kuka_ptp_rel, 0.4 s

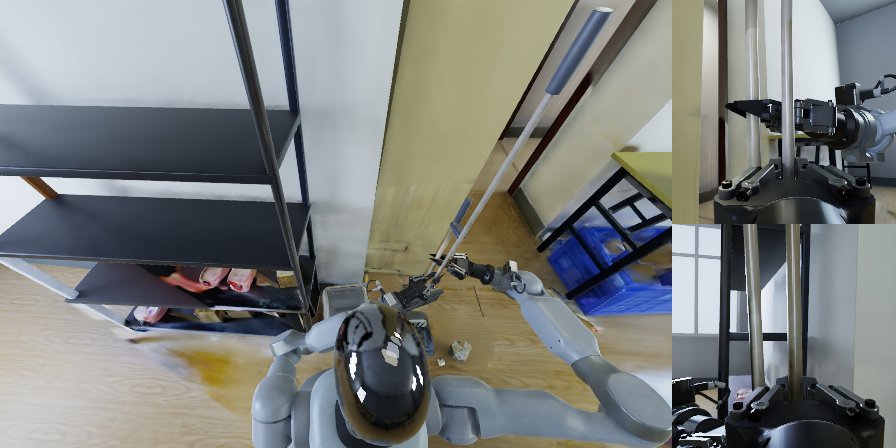R joints -36 -16 -6 99 106 18 -71, 417 -277 755, 35 93 9, 94 -35 3, 14. L joints 23 -83 33 -113 -36 19 -13, 385 -318 696, 43 -88 20, -90 -44 -3, 12. Camera -49 64 1491, 65 -2 -76, -3 -100 -1

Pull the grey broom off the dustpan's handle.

R: PTP_REL {A1 -3.08, A2 9.28, A3 10.56, A4 -3.86, A5 -6.99, A6 -7.51, A7 3.45}
R: GRIP(0.0)
L: PTP_REL {A1 -0.43, A2 0.23, A3 0.30, A4 0.02, A5 -0.45, A6 -0.37, A7 -0.12}
L: GRIP(0.0)
